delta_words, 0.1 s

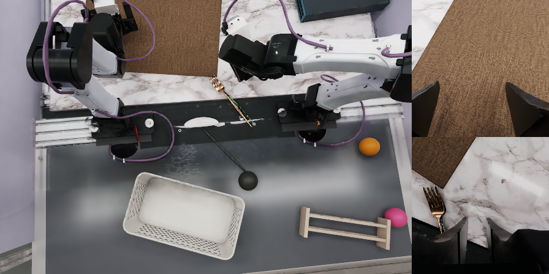R 100 763 322, -25 82 51, 84 -7 54, 24. L -307 798 519, -21 23 95, 98 3 21, 90. Camera 849, 0 99 14, 100 0 0

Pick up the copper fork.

R left 15 up 2 near 32 tipnear 6 ccw 2 tipright 2 L right 0
